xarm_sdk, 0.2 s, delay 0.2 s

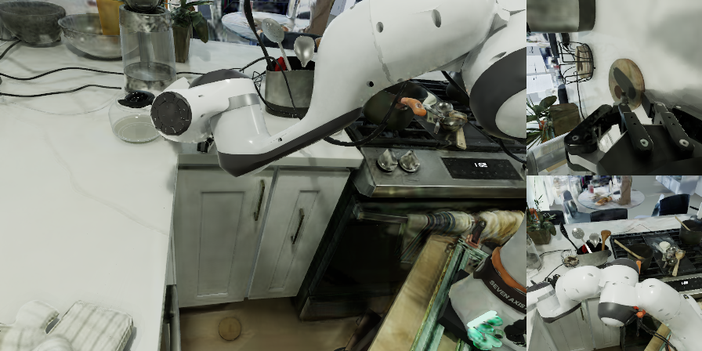R 732 156 25, 47 -70 -53, -30 44 -85, 29. Camera 215 635 445, 44 -64 -63, -74 -66 15
arm.set_servo_cartesian([732.1, 155.7, 24.7, -122.1, 0.0, -146.3])
arm.set_gripper_position(277)

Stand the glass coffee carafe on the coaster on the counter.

arm.set_servo_cartesian([718.6, 167.9, 36.7, -122.8, -0.3, -146.9])
arm.set_gripper_position(268)
